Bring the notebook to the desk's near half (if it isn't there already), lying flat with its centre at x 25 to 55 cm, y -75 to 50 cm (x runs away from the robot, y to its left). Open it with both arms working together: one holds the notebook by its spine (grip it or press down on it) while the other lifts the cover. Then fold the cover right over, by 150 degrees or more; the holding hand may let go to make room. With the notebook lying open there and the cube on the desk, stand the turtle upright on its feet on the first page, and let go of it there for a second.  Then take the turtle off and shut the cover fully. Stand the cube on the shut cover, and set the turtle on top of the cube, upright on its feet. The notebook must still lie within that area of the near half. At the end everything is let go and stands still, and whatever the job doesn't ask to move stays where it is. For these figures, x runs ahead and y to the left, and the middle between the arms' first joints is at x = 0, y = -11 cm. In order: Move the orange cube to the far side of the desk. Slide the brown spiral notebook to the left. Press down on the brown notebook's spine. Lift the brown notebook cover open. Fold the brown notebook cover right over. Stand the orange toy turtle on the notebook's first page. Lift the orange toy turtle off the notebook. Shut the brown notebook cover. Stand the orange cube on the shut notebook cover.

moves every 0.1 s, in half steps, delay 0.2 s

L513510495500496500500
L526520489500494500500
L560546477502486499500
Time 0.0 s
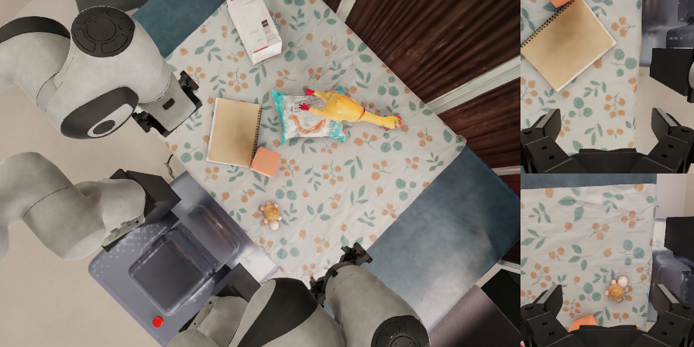C586 R539668211500600503428502431085e453585127 L452672296497600497427496431085e367585217

L589572465500480500500
L618600450500472500500
L633618443498468501500
L640626440496466501500
L642628440496464501500
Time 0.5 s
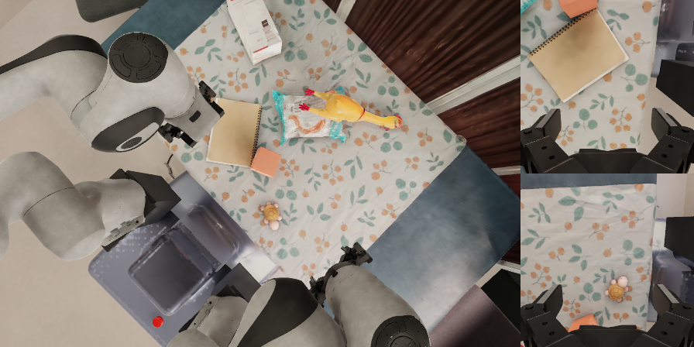C586 R539668211500600503428502431085e453585127 L464679291499600500435499424085e373582221

L645624443496464499500
L652620443496464499500
L645612447494466500500
L637606454494468500500
L610588468496474501500
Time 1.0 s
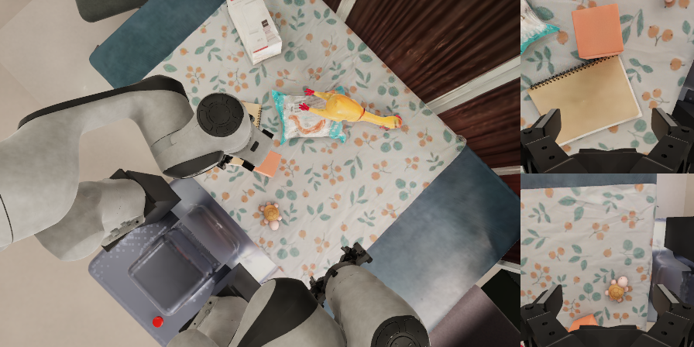C586 R539668211500600503428502431085e453585127 L488700280500600502452501413085e394577235

L586570479496480501500
L556546489498488501500
L535526496498492501500
L519514500
L513508500
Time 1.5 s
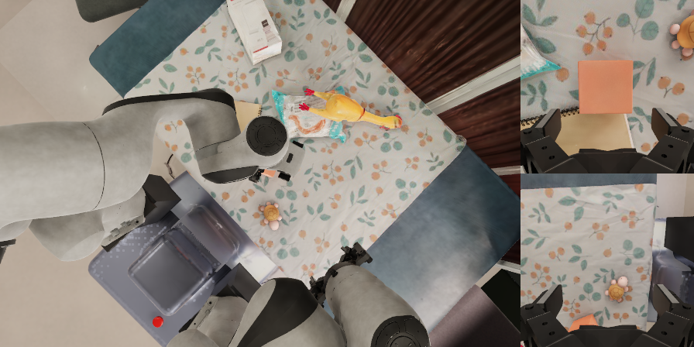C586 R539668211500600503428502431085e453585127 L503712275499600500463499407085e412579248

L508508499
L506508500
L506508498
L506508498
L506506498
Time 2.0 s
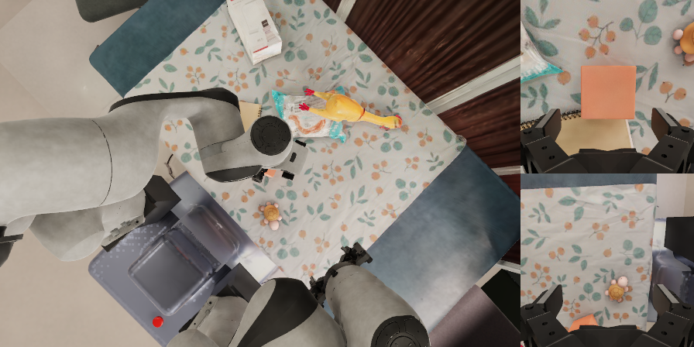C586 R539668211500600503428502431085e453585127 L505713275499600500465499406085e414580249

L504504499
hold
hold
hold
hold
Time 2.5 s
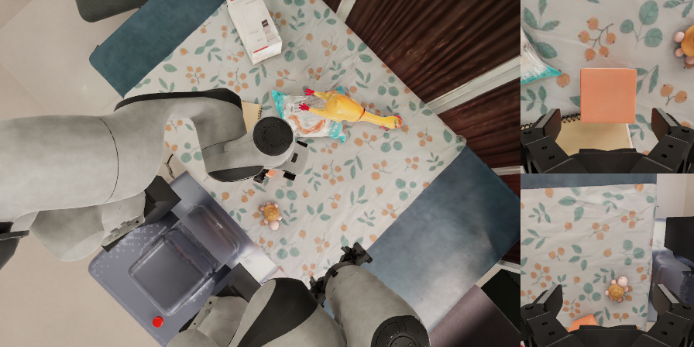C586 R539668211500600503428502431085e453585127 L506714275499600499465499406085e415580251

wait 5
L497512499
L497526499
L495552498
L492578494
L489588493
L490588495
L492582496
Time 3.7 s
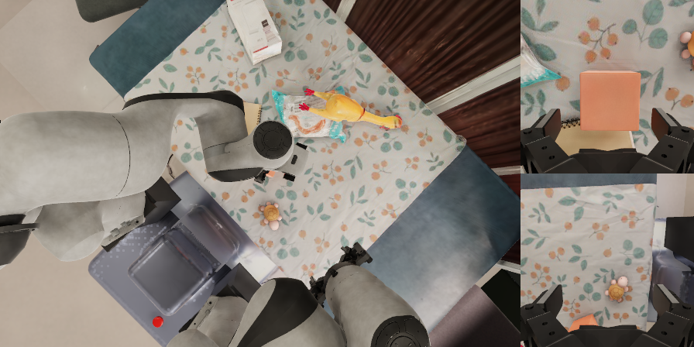C586 R539668211500600503428502431085e453585127 L506719275499600501464500407085e418581253

L496576499
L496566501
L498556501
L499538503
L501522502
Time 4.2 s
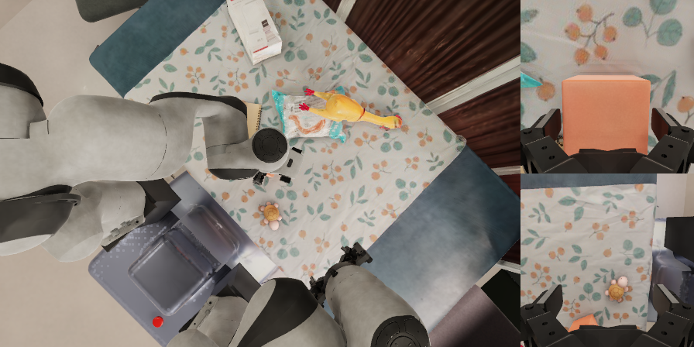C586 R539668211500600503428502431085e453585127 L505733274499600500464500407085e427586260

L503510503499498498460
L504504505499500498460
L504502505500500500460
L501502504500500500460
L501504504500500500460
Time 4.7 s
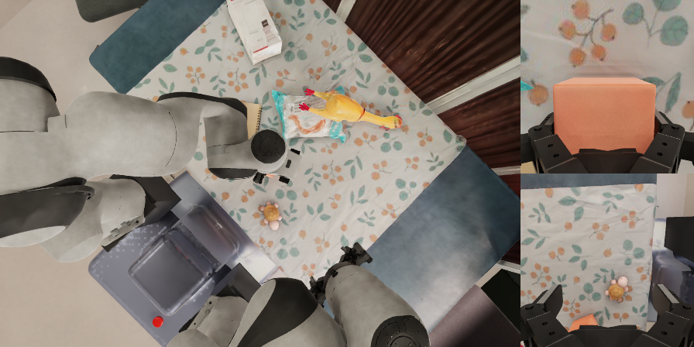C586 R539668211500600503428502431085e453585127 L505736274499600499465499406069e429587262

L499504503500500500460
L499504503500500500460
L498504501500500500460
L498504501
L498504501
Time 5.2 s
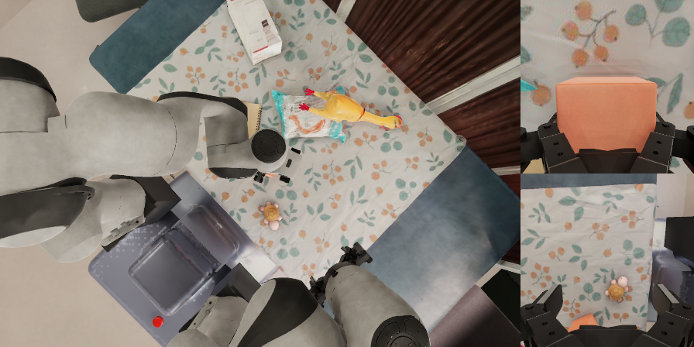C586 R539668211500600503428502431085e453585127 L505736274500600500465500406062e429587262

L498504501
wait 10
L497502497
hold
hold
hold
L499484498
L499466498
L491440518
L483412538499502503490
L458414587501508502490
L438424625503512501490
L420444653502514499490
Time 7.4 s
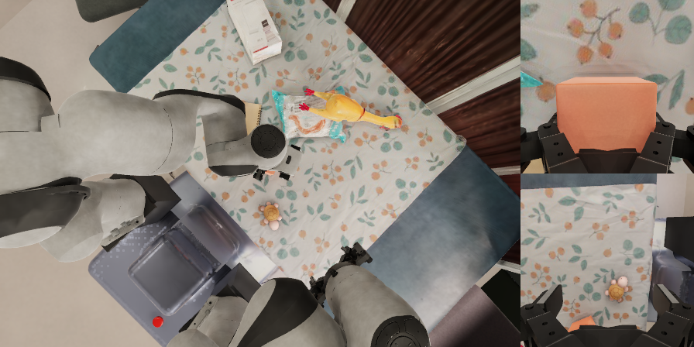C586 R539668211500600503428502431085e453585127 L504733277500600499465499406063e427587262

L406460660500514500490
L403468659500514500490
L407470653500514500490
R492508513500496500500 L416468648500516500490
R482516527500494500500 L425466649500516500490
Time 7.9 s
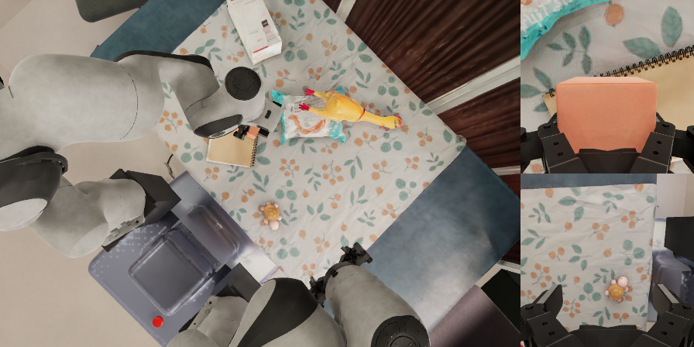C586 R539668211500600503428502431085e453585127 L490729307499600500458500409063e419584265

R460536561500484500500 L431466653497516499490
R441556593500478500500 L435470658497516499490
R421578621498472501500 L437474660496516499490
R412592637497468503500 L438478662496516499490
R407600645497468503500 L445480657495516498490
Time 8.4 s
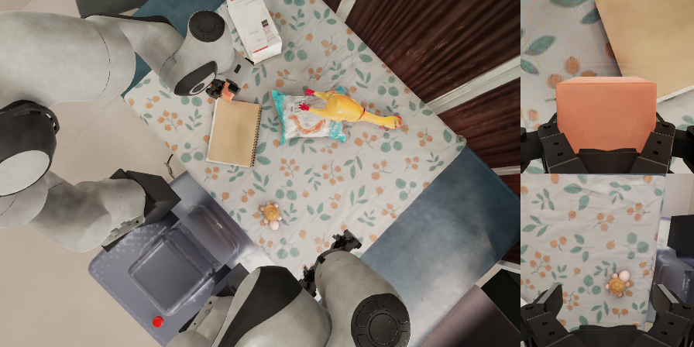C586 R534671219501600503434503425085e456584128 L472728336499600502451501413063e415586273

R407602647495468504500 L450482653495516498490
R410600648495470504500 L465500624495512498490
R409596652496470506500 L479516598495510498490
R411596656496470506500 L498528562494506496490
R409598659496470506500 L511532538494506496490
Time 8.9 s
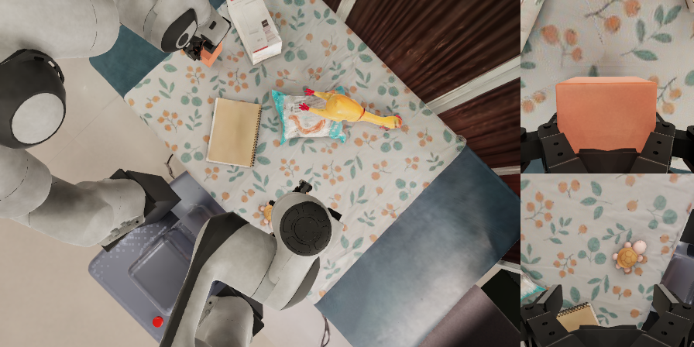C586 R517687243503600502453503412085e467579142 L457729363498600502444500417063e413591284

R411600658496470506500 L519522525496504495490
R414600659495468504500 L522510520
R421596650495470504500 L521498518
R425592643496472501500 L520498514
R443576615496480501500 L520498514501502496522
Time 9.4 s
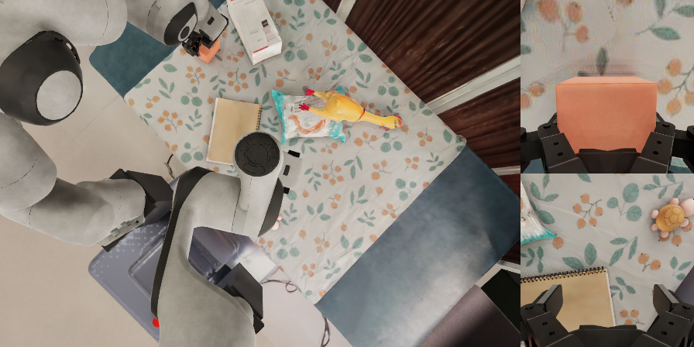C586 R499701269501600502473502404085e479578167 L456736368497600499442498418063e414596292

R458562591496486501500 L520498514501502496522
R476542559498494501500 L520498514501502496522
R492526537 L520494514501502496516
R498514520 L518484515502502495509
R500510513 L515476512
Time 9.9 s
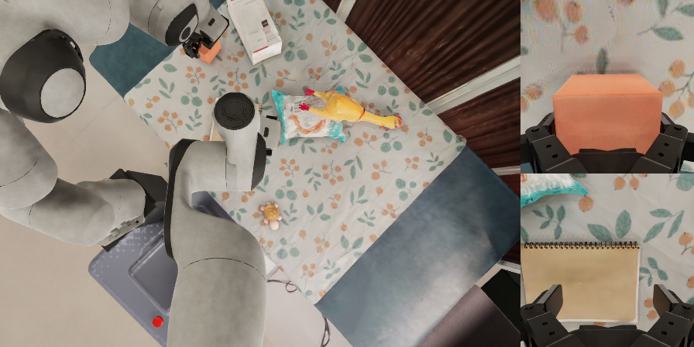C586 R490712285500600500485500401085e487584186 L456739368497600499442497418080e414597293

R499508509 L508476506
R498510507 L501482497
R498510507 L497488492
R498510505 L496492489
R498506505 L494494489
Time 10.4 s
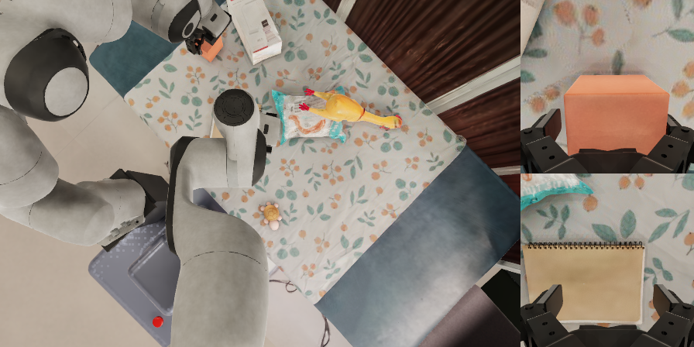C586 R490712287500600500485500401085e488585187 L459737371499600500442500419085e415598293

R499502503 L493496487
L493498487
L494500489
L495500493
hold
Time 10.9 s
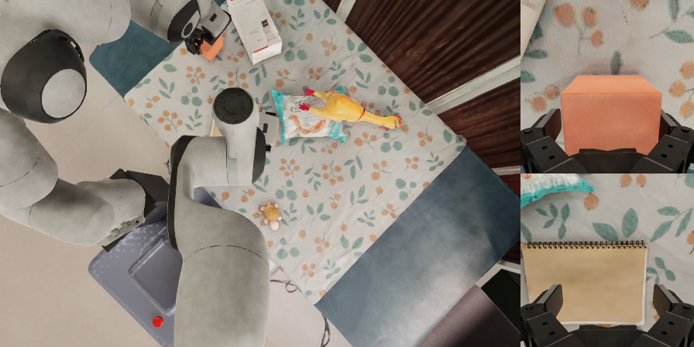C586 R490713287500600500485500401085e488586189 L458736370499600500442500419085e415597293

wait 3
R509510497 L501482502
R518520496 L501464502
R542550492 L497426499
R562576489 L496394495
R575602484 L473404459499474504500
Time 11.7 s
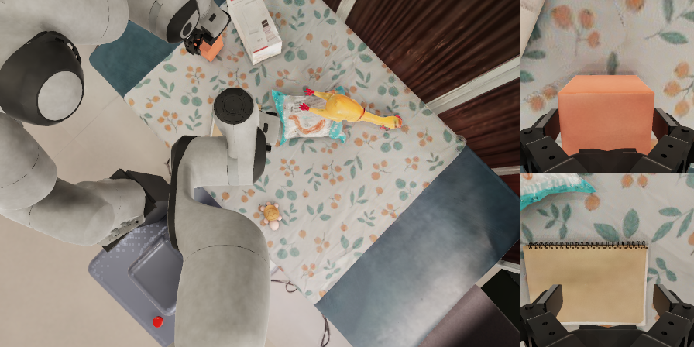C586 R490714288500600500485500401085e489586190 L458734370499600500442500419085e414595290

R579616485 L451426422498450507500
R559618488 L426464380498426511500
R540616492 L413488353497414516500
R518594498499494504500 L407500342498408518500
R510572503 L406498340500406517500
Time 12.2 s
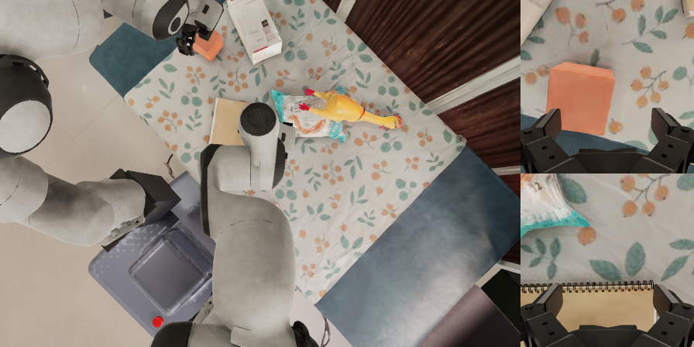C586 R502731285501600500483500401085e495592197 L452721360497600498463497407085e409587278

R506550506 L411494355502412518500
R508536510 L416492368504418518500
R509522507 L434490402505436515500
R509514507 L450490429506452511500
R508508506 L470490462507472508500
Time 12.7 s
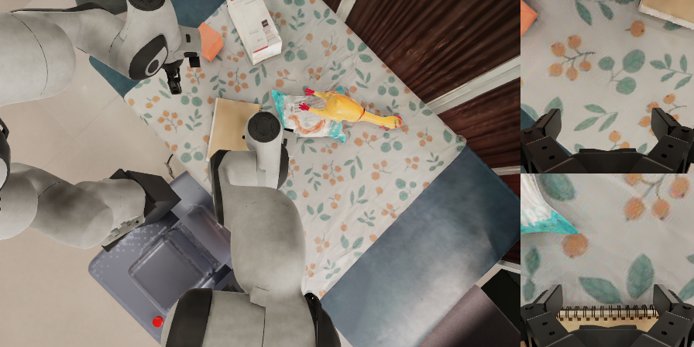C586 R502743284499600500484499401085e499598204 L437722333490599490518492402085e403580263

R508506506 L484490484506484506500
R508504504 L493492498506492504500
R508506504 L495494504504496505500
R507506502 L498498505
R505504502 L498498505
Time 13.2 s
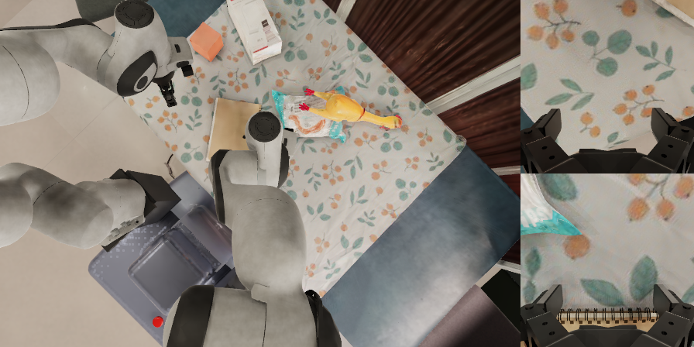C586 R503743285499600500484500401085e499598204 L432721325489599490533494406085e399578255

R503504501 L498498505
L499498504
L499498504
hold
hold
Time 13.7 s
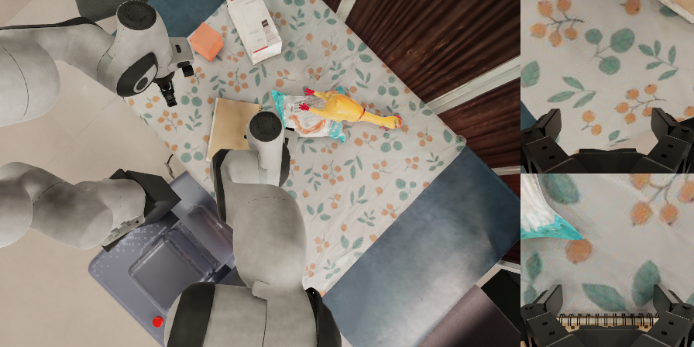C586 R504744285500600500485500401085e499599205 L432721326487599491534496406085e399578255

hold
hold
hold
hold
hold
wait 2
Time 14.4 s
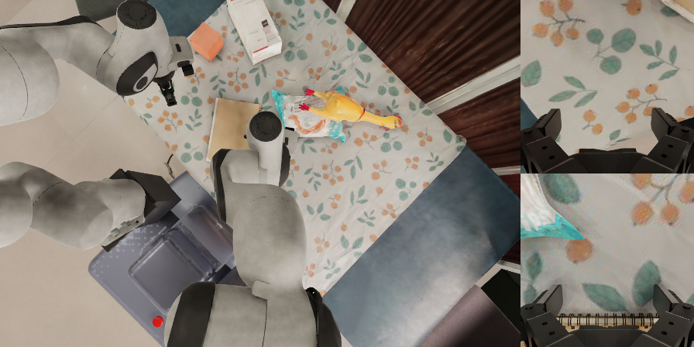C586 R503744285499600500486500401085e499599205 L432720326487599491534496406085e399578255

hold
R492498501
R485498501
R476498504500504500500
R472498504
R466496506500510500500
R464496506500514500500
R462496507500516500500
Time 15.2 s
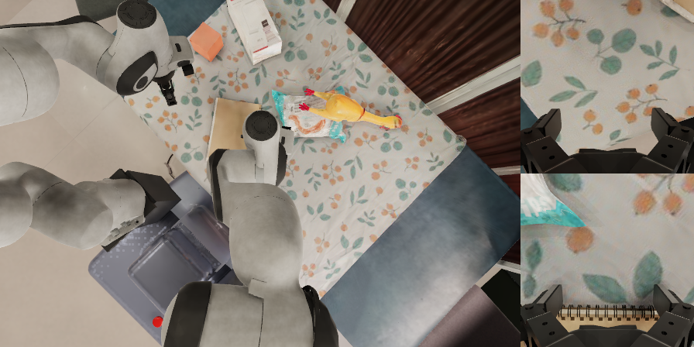C586 R501744286500600500487500401085e498599205 L432720326487599491534496406085e399578255

R458496508500518500500
R456496509500520500500
R453496510500520500500
R453496510500522500500
R451496511500522500500
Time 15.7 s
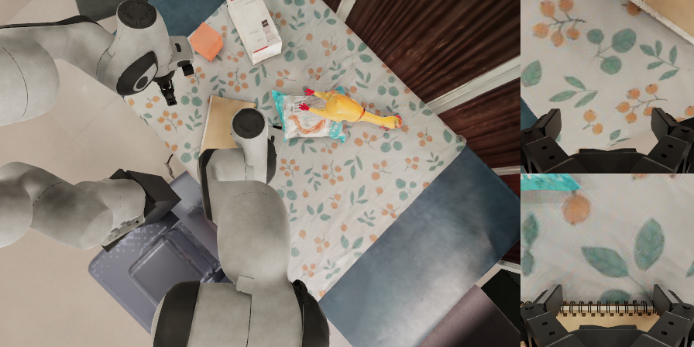C586 R494744287500600500481500402085e495599206 L432720326487599491534496406085e399578255

R453498512498522501500
R453498512498522501500
R454500514498522501500
R454502514498522501500
R454504514496522501500
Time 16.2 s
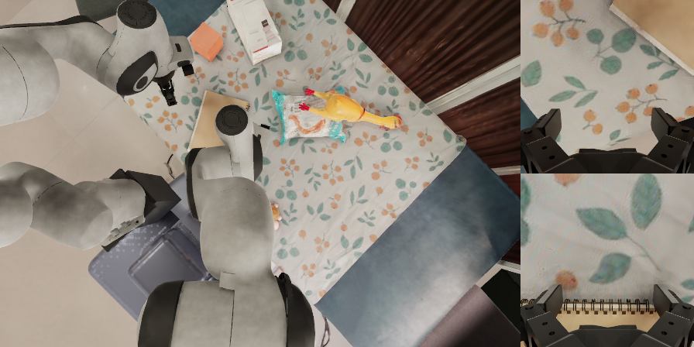C586 R485743289500600501472501404085e491599208 L432720326487599491534496406085e399578255

R455504516496522501500
R457504515496522501500
R457504517496522501500
R457504517494522502500
R455504518494522500500
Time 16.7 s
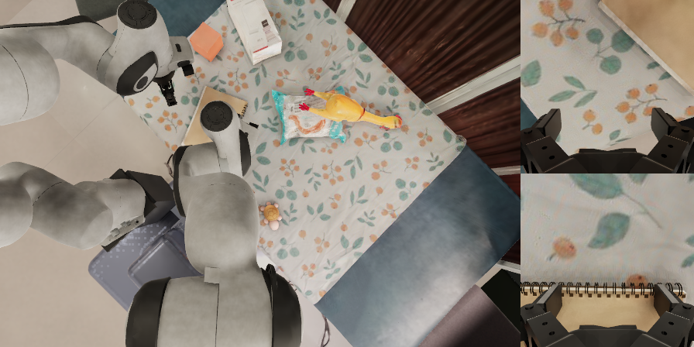C586 R477743293500600502464502407085e487600209 L432720326487599491534496406085e399578255

R455504518494522500500
R456504520494522500500
R456504520494522502500
R459506521494524502500
R459506523494524500500
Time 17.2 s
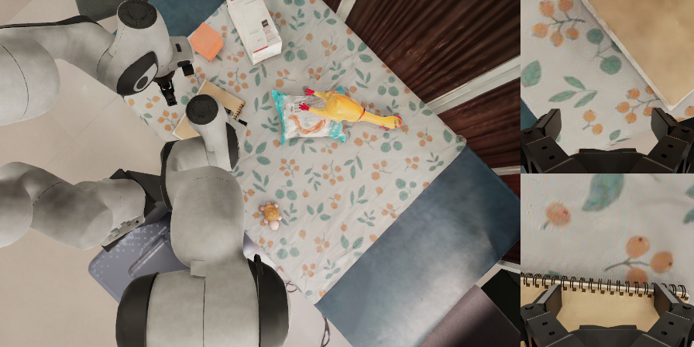C586 R469743296500600502456502410085e484602211 L432720326487599491534496406085e399578255

R459506523494522500500
R457506523494522500500
R457506523494522500500
R459506523494522500500
R463506521494522502500
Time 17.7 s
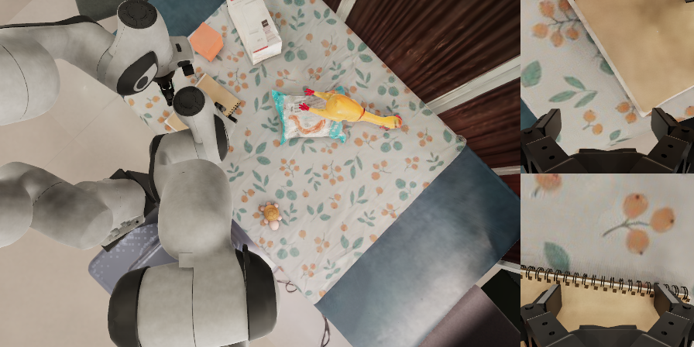C586 R462743301500600502448502414085e480604214 L432720326487599491534496406085e399578255

R474506516496518501500
R486506507494514502500
R492506503494510500500
R496506499494510500500
R497506497494508500500
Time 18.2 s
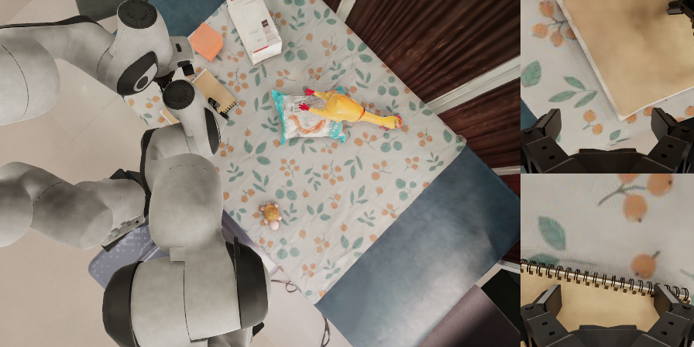C586 R457743304500600502443502418085e478606215 L432720326487599491534496406085e399578255

R497506497494508500500
R497506497496508499500
R497506497496506501500
R498506494
R498506494
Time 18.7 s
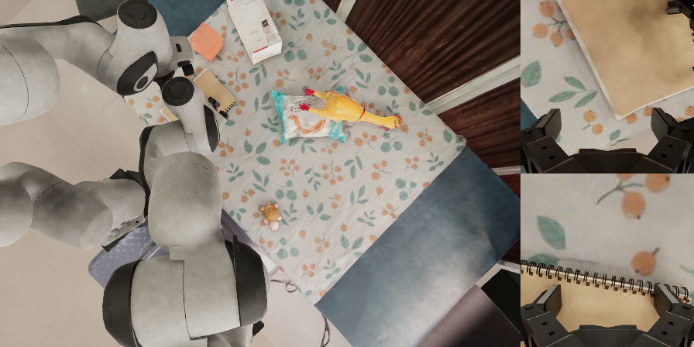C586 R457743305500600501441501419085e477607216 L432720326487599491534496406085e399578255

R500506494
R500506494
R500506494
R500490494
R500474494
R501462491509504497460
R505448490521508495460
R505442485533512491460
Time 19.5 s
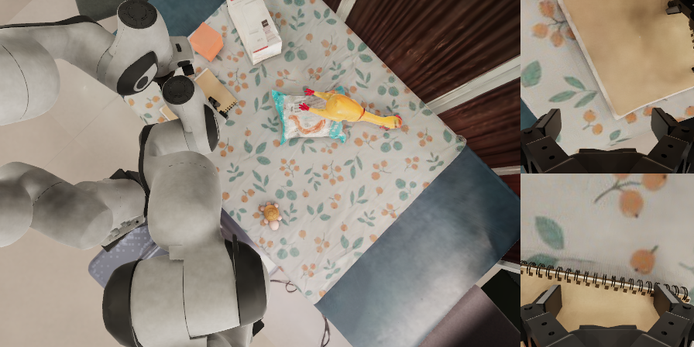C586 R457743305500600500439500421083e477606215 L432720326487599491534496406085e399578255

R510440482544514487460
R514438480550516485460
R515436476552516486460
R510432473551514489460
R503428473552514490466
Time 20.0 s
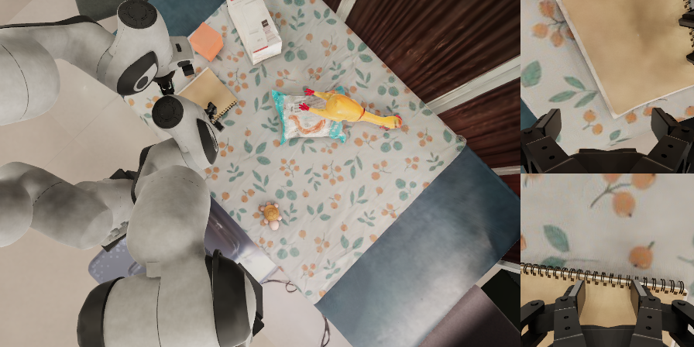C586 R458739304507598518431518430039e470601210 L432720326487599491534496406085e399578255

R497432473543512496475
R491440475535508498485
R486456479524502502494
R488472483514498504500
R490486489508496504500
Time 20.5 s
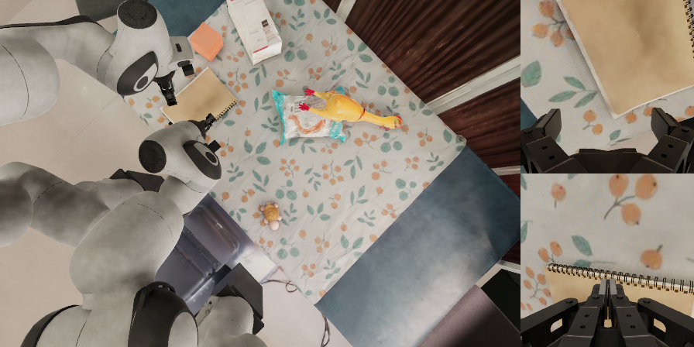C586 R461731302519589541427541446001e454598202 L432720326487599491534496406085e399578255

R495490491504496505500
R495492493504494505499
R493490492504494505499
R493492492502494506499
R493494492
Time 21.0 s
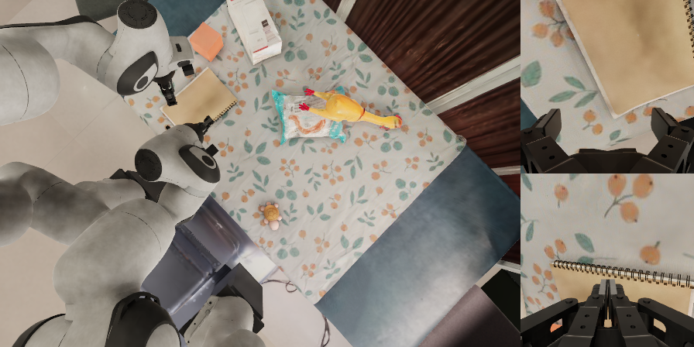C586 R460729301520587545426543448001e450598199 L432720326487599491534496406085e399578255

R494494494
R496494495
R497492497
R497494497
R499496498
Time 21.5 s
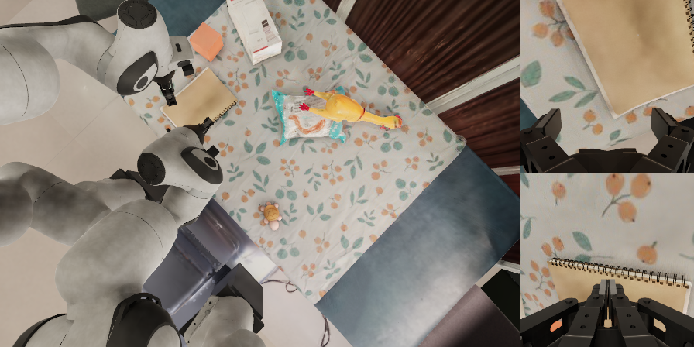C586 R460729301517587546427543447001e450597199 L432720326487599491534496406085e399578255

hold
hold
hold
hold
hold
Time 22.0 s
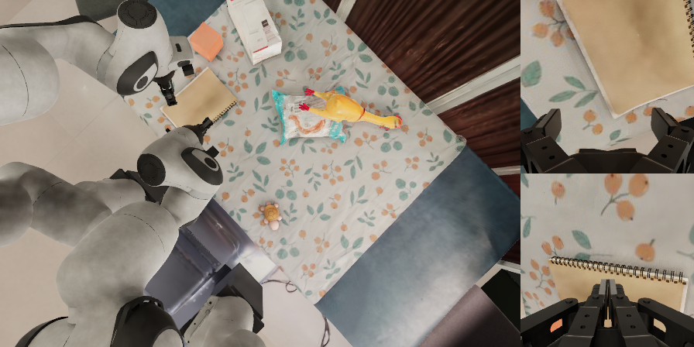C586 R459728300516587546426542447001e451597198 L432720326487599491534496406085e399578255

hold
hold
R501512504 L498516494495506504500
R501524504 L498530488491510510500
R502542506499502498499 L494556477482518521500
R503560509 L491578467473524531500
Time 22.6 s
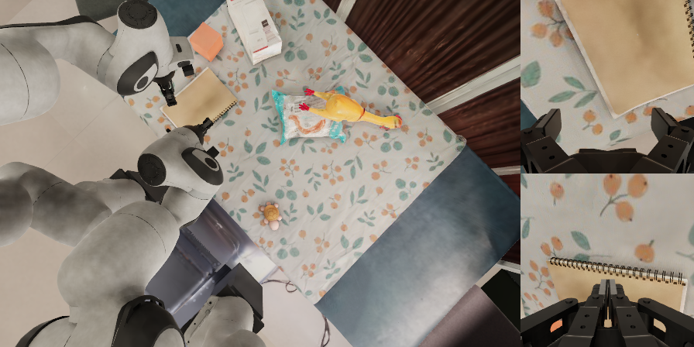C586 R459729300516588546426541447001e451597199 L432721326487599490533495406085e400578257

R502562512 L489586468470528536500
R500556517e452554532 L490586472471528538500
R499546522504504501499e455550528 L493572486478520529500
R497540522 L494556494488512521500
R496528518506498498499 L492540503495504515500
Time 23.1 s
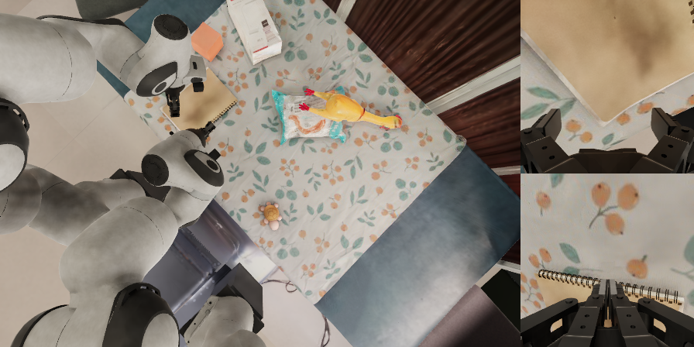C586 R460736299517588543426541447001e449600201 L431734319471593479520484403085e408582269

R496518520506498498499 L489530506500502513500
R496510520506498498499 L490516508503500509500
R496508518506498498499 L491506510505500509500
R496508518506498498499 L493500509505500507500
R496508518506498498499 L493500509505500507500
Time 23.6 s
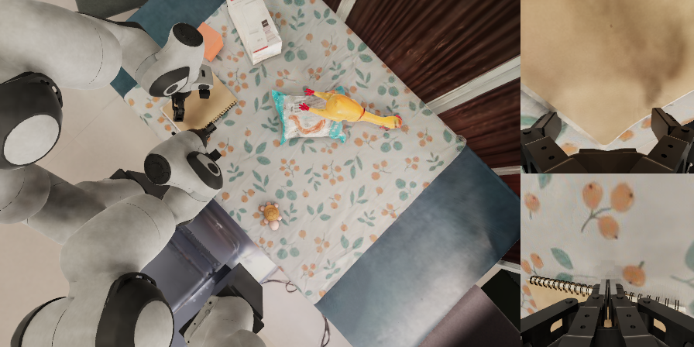C586 R460739299517589543425540447001e446603203 L431742318466591475518480404085e413587278

R497508516 L493500509505500507500
R500506513 L493500509505500507500
R503502508 L494500506505500507500
R503500503 L493500505
R504500501 L494500502
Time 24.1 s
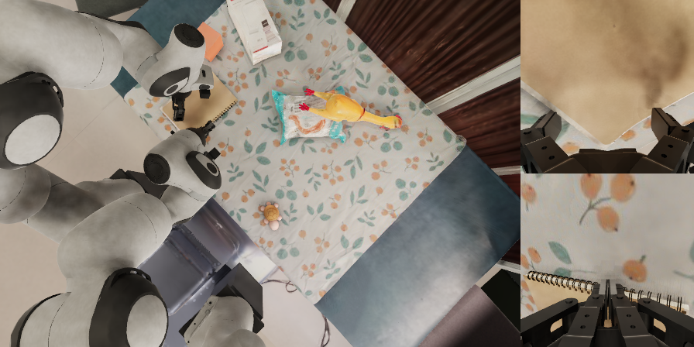C586 R459740301517588545426542447001e444605204 L431742319465590476518482403085e414588278

R504500499 L496498499
R504500499 L496498499
hold
hold
hold
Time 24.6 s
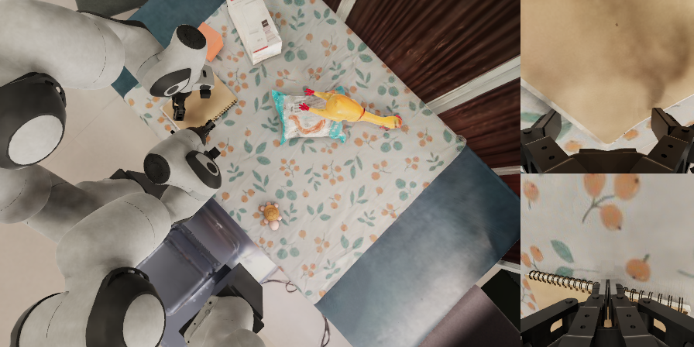C586 R459740301518587546426543447001e443606204 L430742319463590477518483403085e414588278

hold
hold
hold
hold
hold
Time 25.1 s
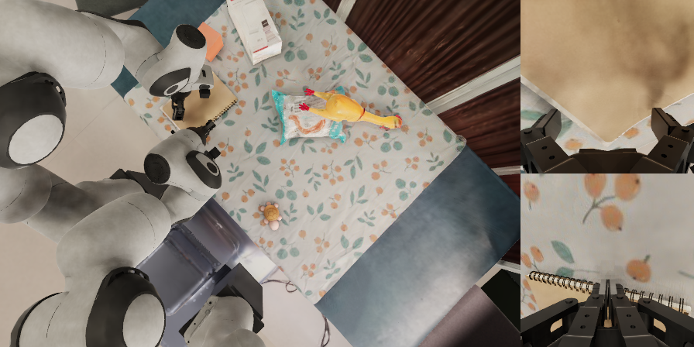C586 R460740301518587546427543447001e443606204 L430742319463590477518483403085e414588278

R501502497
R499506498
R499506498
R499506498
R499506498
R499506498
R499506498
R499506498
R499506498
R499506498
R499506498
R499504498
R499504498
R499504498
R499504498
R499506498 L506498498
R499506498 L509498495
R499506498 L513498493
R499506498 L516498490499498498500
R499506498 L516498490
R499506498 L516496490
R499506498 L514496491
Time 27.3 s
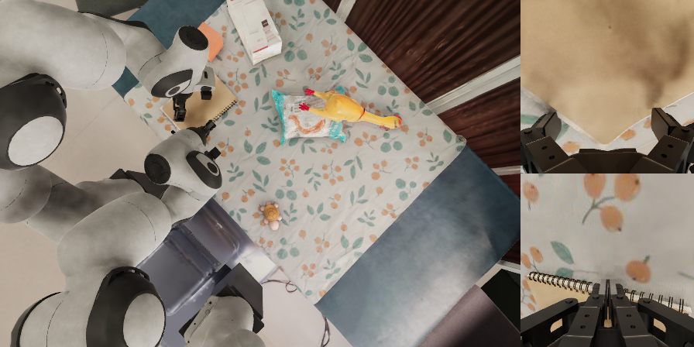C586 R460740301518587546426543447001e443606204 L431742318463590477517483403085e414588278

R499506498 L510498492
R501506497 L512490492
R501506497 L513484489
R502506495 L515478488499492498500
R502504495 L517472488499490496500
R504504494 L520468485495488491500
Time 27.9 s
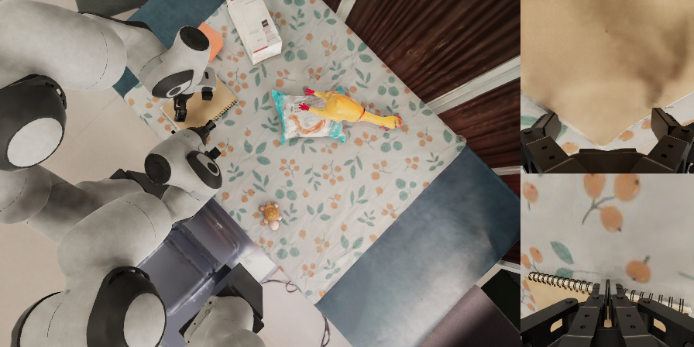C586 R460740301518587546426543447001e443606204 L432742318463590477518483403085e414587277

R504504492 L522464484493486487500
R504504492 L523462481490484484500
R504504492 L523462481490484482500
R504504492 L524464479488482479500
R506504492 L524464477486482479500
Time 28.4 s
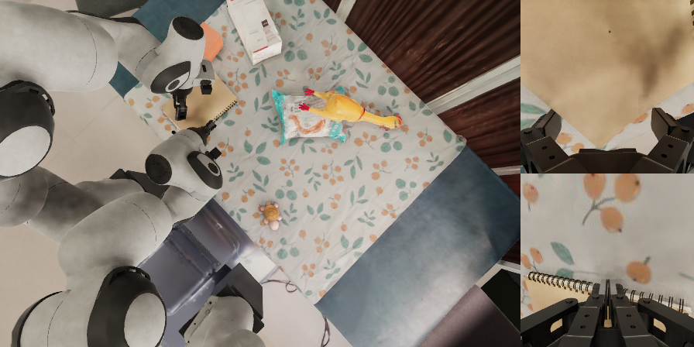C586 R460740301517587546426542447001e444606204 L433737318468591472525480405085e412585274

R505504490 L527462474487478481500
R505504490 L530460470488476483500
R505504490 L530462470489476487500
R505504490 L529466469490478491500
R505504490 L524478472493486492500
